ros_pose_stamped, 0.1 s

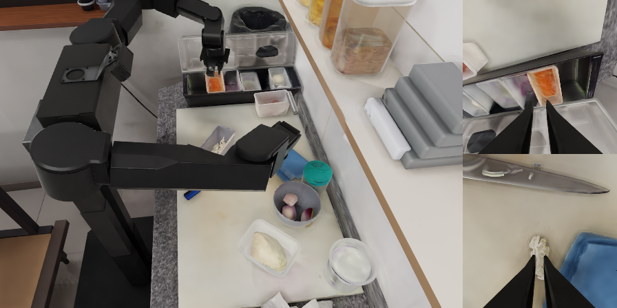R 458 33 28, -20 18 -96, 67 74 0, 11. L 330 415 180, 4 17 -98, -96 27 0, 19. Camera 266 -625 922, 7 64 -77, 99 -12 0
right_pose: {position: {x: 0.4576, y: 0.0329, z: 0.0278}, orientation: {x: -0.356, y: -0.924, z: -0.049, w: 0.129}}
right_gripper: {position: 0.0109}
left_pose: {position: {x: 0.3302, y: 0.4154, z: 0.1805}, orientation: {x: -0.604, y: 0.792, z: 0.053, w: 0.069}}
left_gripper: {position: 0.0186}

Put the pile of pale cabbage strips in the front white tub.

right_pose: {position: {x: 0.4548, y: 0.0350, z: 0.0433}, orientation: {x: -0.357, y: -0.923, z: -0.052, w: 0.135}}
right_gripper: {position: 0.0010}
left_pose: {position: {x: 0.3301, y: 0.4151, z: 0.1804}, orientation: {x: -0.603, y: 0.793, z: 0.054, w: 0.069}}
left_gripper: {position: 0.0197}
